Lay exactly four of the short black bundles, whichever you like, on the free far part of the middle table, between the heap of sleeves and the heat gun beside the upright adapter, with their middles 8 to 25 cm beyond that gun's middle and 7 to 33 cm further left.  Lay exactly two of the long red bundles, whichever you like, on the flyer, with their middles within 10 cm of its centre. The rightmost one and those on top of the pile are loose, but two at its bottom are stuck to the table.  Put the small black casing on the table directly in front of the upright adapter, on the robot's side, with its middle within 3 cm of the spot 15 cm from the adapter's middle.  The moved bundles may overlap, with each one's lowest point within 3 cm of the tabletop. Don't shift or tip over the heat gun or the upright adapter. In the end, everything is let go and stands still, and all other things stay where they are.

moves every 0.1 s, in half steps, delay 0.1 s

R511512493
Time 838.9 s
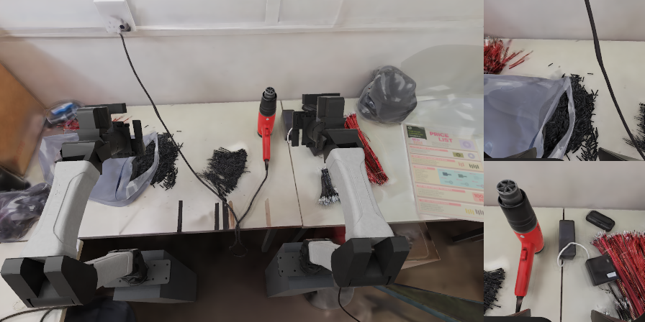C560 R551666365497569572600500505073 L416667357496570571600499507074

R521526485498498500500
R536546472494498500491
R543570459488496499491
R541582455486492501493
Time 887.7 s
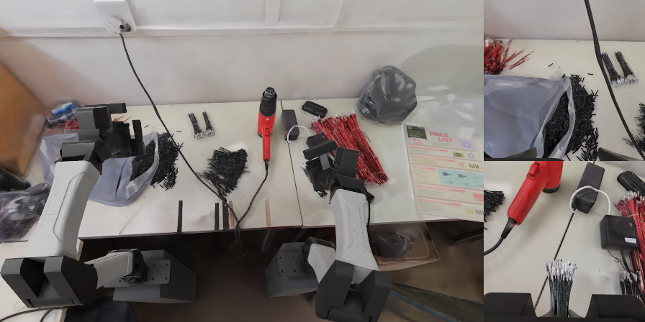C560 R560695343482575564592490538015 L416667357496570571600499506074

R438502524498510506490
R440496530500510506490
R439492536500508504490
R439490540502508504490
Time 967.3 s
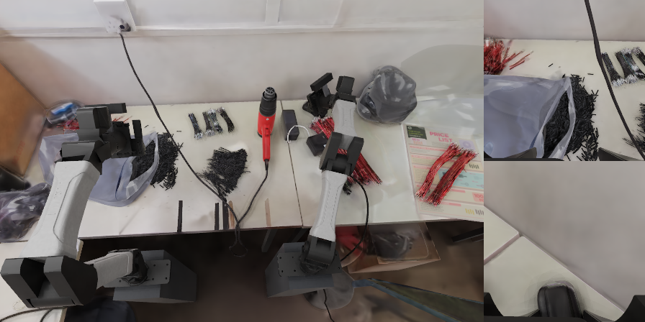C560 R580716443458560569578486560050 L416667357496570571600499506074

R504428496509498509490
R506400494513498511490
R511376485513500509490
R522356477514502507490
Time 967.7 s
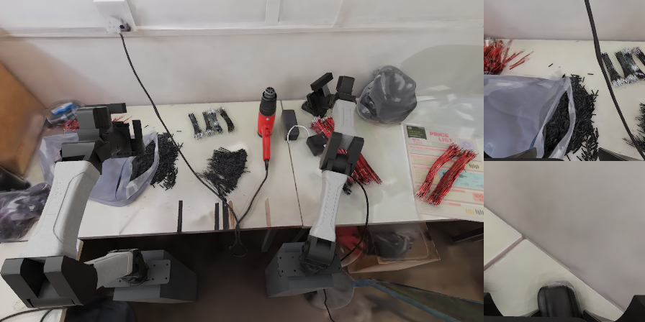C560 R578715443456558568578488561050 L416667357496570571600499506074

R532344470514504505490
R536348466512506503490
R526386474510504503490
R513422483508502503490
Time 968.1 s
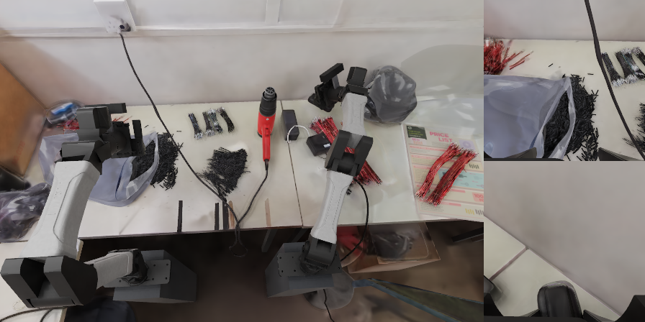C560 R582699439457556571580487559050 L416667357496570571600499506074

R505450490506500502490
R501460490
R501458490
R501458490
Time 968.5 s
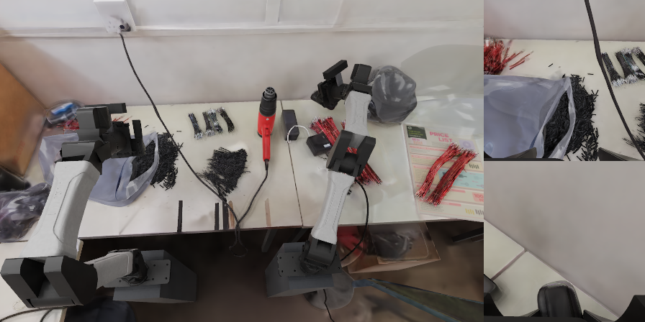C560 R583696439457555572580486558050 L416667357496570571600499506074

R503458492506500502490
R504460496506500500490
R504474498
R504490500
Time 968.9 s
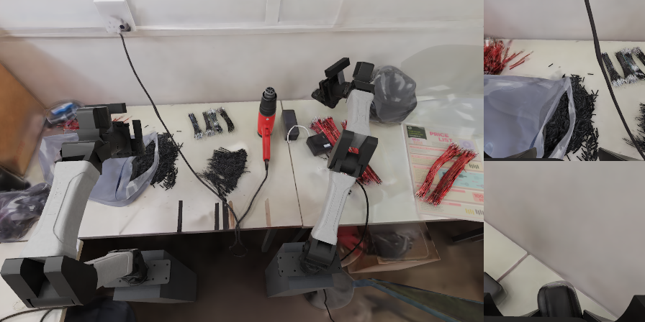C560 R583691438456553572580486559050 L416667357496570571600499506074

hold
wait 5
R502502504
hold
R502504504
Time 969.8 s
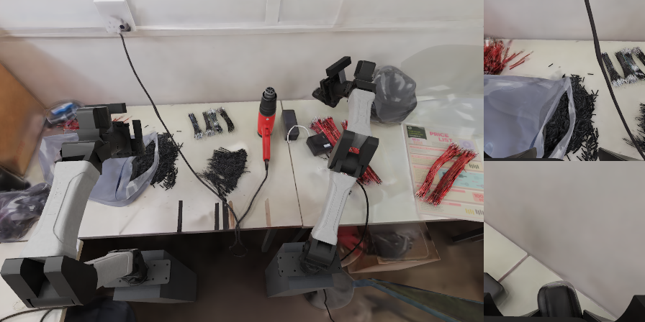C560 R583690437456553573580486558050 L416667357496570571600499506074

R500512502
R500516500
R500514500
R493516484498504500490
R484516467496510500490
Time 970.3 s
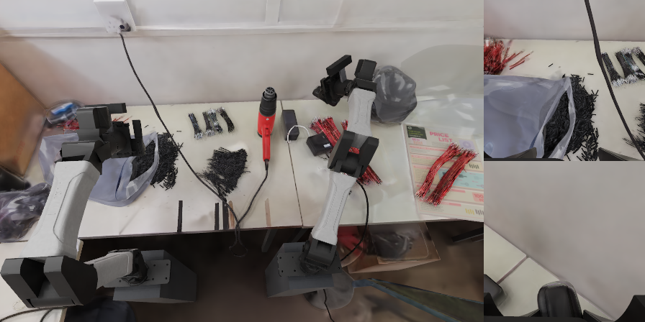C560 R584689438457552574580484558050 L416667357496570571600499506074

R472512436490518501490
R467482426494524500490
R463460423498526496490
R455458423498526496490
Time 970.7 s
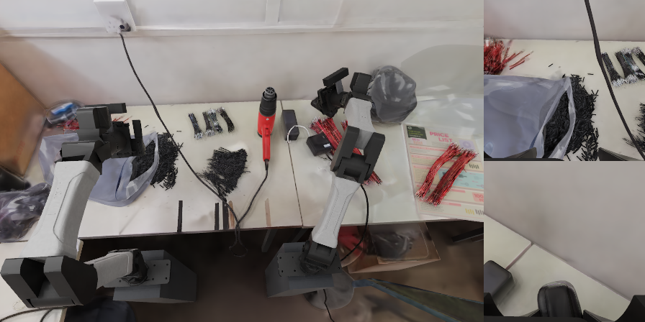C560 R582696429463555575585487552050 L416667357496570571600499506074

R455472423496526498490
R459488419492528497490
R465498418490530497490
R465496418492532497490
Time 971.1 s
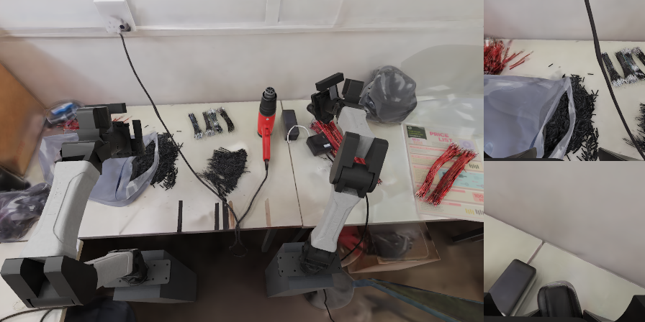C560 R575692417472556578590486542050 L416667357496570571600499506074

R467492420494532498490
R467490420496532498490
R469492420496532496490
R469496418494532496490
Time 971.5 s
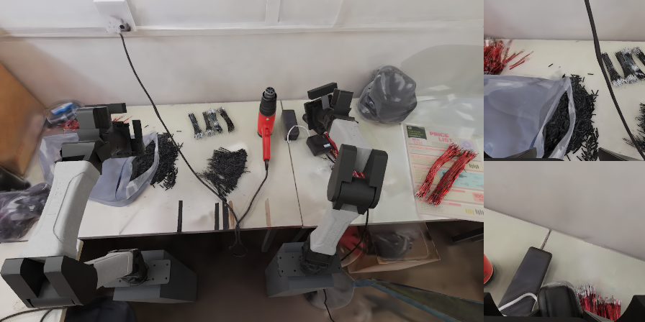C560 R569692405483559579594486530050 L416667357496570571600499506074

R469502418494530498490
R471506418496532498490
R473520422496530498490
R475532426496530496490
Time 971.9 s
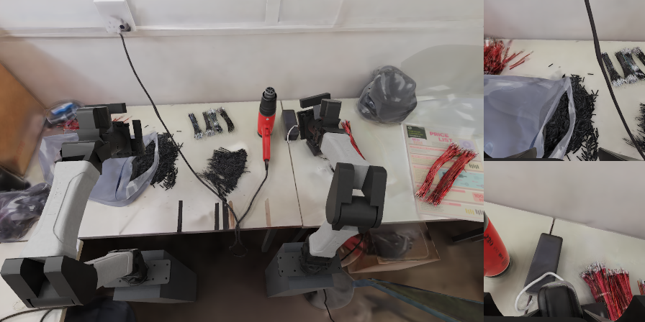C560 R562692393493561579597486519050 L416667357496570571600499506074

R480552439496526496490
R485566447496524498490
R493572459496518498490
R496568468496514498490
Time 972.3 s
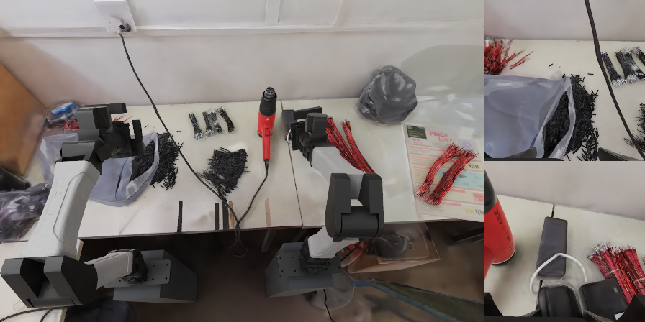C560 R558699385502562579598485509050 L416667357496570571600499506074

R496562476496510498490
R496554476492506497490
R496554474490504499490
R495548478494504500490
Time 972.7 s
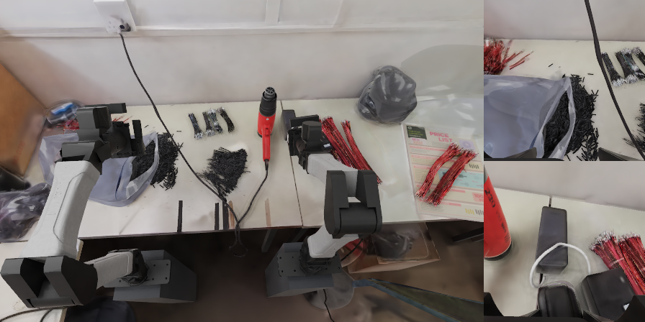C560 R558705384506561579599485505050 L416667357496570571600499506074

R495546480494504500490
R494548476492502497490
R493544478492502497490
R493542478492502497490
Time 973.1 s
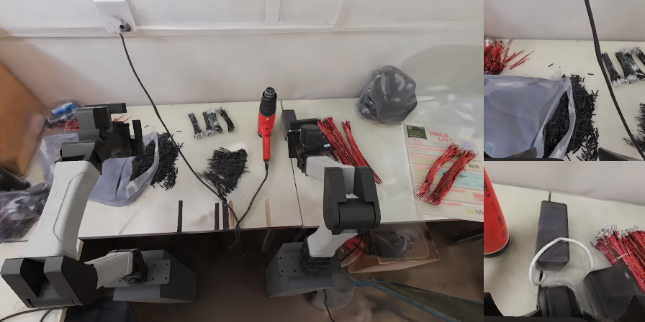C560 R557709384506560580599485504050 L416667357496570571600499506074

R495542478492502497490
R495540478494502498490
R495534478494502500518
R495528478492502499518
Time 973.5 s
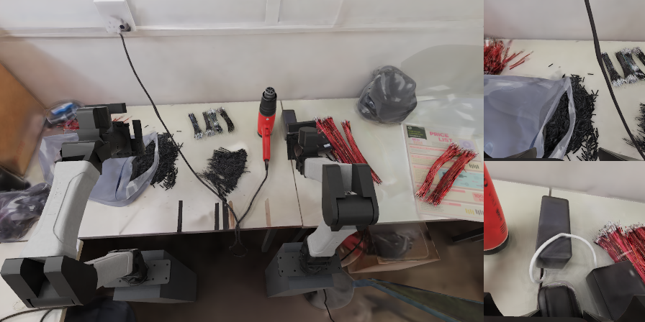C560 R557712383507560579599485503050 L416667357496570571600499506074

R495524480492502499517
R497522482494500498500
R497522482494500498500
R497524482494500498500
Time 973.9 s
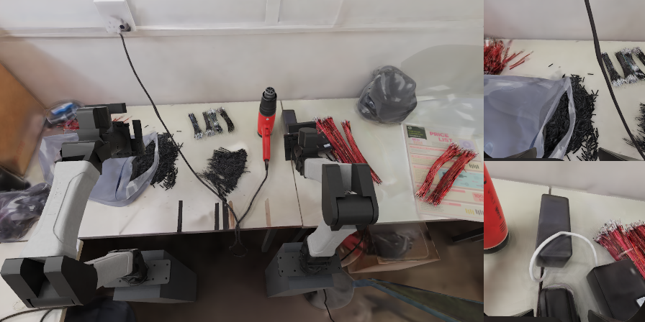C560 R557712383507560579599485503066 L416667357496570571600499506074

R497520484494500498500
R499514488
R500506494
hold
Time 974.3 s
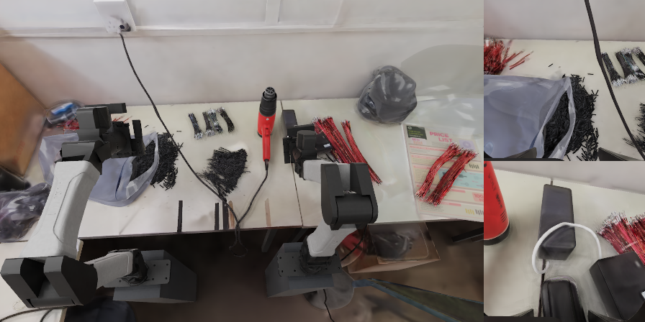C560 R557715381507562578599484503066 L416667357496570571600499506074

hold
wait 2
R498480500
R498462498504500500500
R498438500508498501500
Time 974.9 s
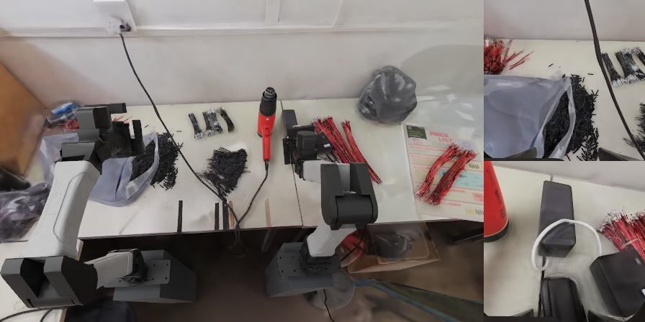C560 R557716380508564576599484504066 L416667357496570571600499506074

R499410510516498501500
R499402510518498501500
R499400512516498503500
R500398504510498507500
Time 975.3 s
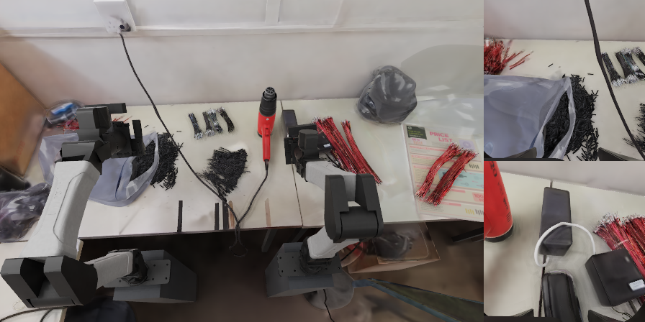C560 R557709377508564577599484504066 L416667357496570571600499506074

R502394498503498510500
R503396488495498516500
R505400480489500521500
R506404474486502523500
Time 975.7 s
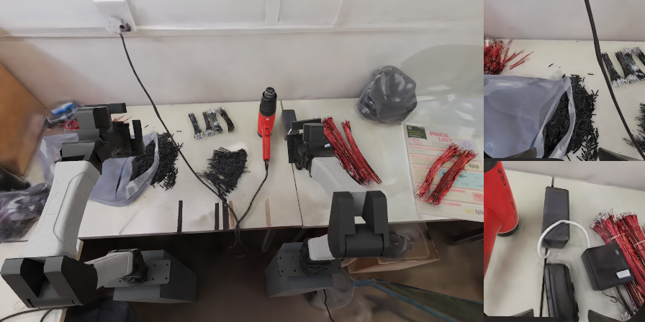C560 R557700371506572569599487505066 L416667357496570571600499506074

R504406474484500525500
R499424492497500520500
R495438514509498515500
R493456516511498509500
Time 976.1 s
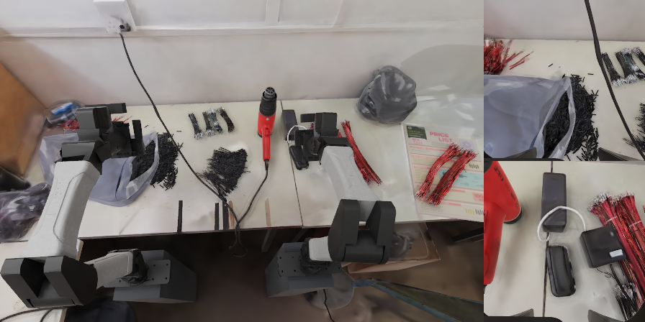C560 R559692365500581558600496505066 L416667357496570571600499506074

R497462512512500507500
R499462512512500505500
R501462512512502505500
R501464512510500505500
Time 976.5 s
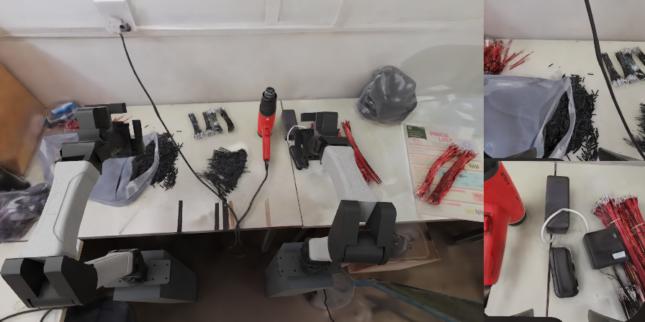C560 R558691365498580559600499505066 L416667357496570571600499506074

R501474508508500503500
R500490502
hold
hold
